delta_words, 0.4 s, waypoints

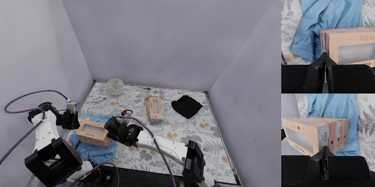R -162 655 260, -48 71 51, 76 63 -16, 0. L -354 654 301, 31 84 44, 95 -24 -21, 0. Camera 805, 2 75 66, 100 -3 0

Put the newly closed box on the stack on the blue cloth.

R right 8 down 3 near 1 tipnear 1 tipright 2 L left 11 up 2 away 1 tipleft 3
